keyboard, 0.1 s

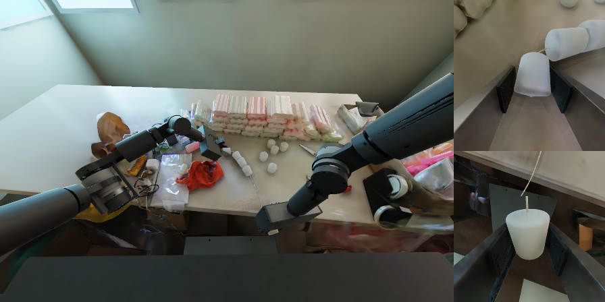R 140 554 98, -16 98 -10, 96 18 20, 36. L -19 592 455, 63 77 15, 23 -1 -97, 39. Base. Head 0 52. Camera 613, -2 79 61, 100 2 0

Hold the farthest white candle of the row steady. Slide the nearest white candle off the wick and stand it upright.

R> x4 L> x4
